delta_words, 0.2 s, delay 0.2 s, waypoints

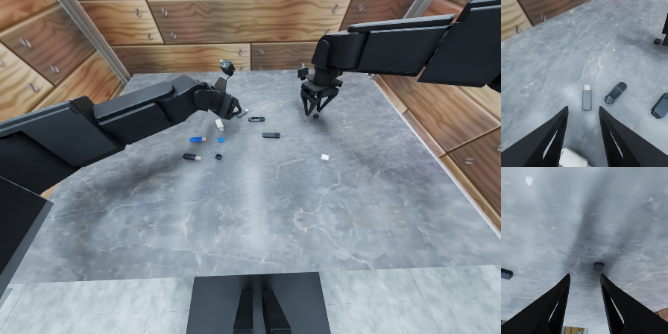R 217 329 414, 6 99 -12, 90 -1 43, 46. L -59 322 421, 50 67 55, 74 1 -67, 46. Base. Camera 367, -1 87 49, 100 1 0

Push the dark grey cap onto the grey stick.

R right 11 down 10 tipnear 2 cw 2 tipright 1 open 1 L right 7 down 1 away 2 ccw 1 open 1 B500500501
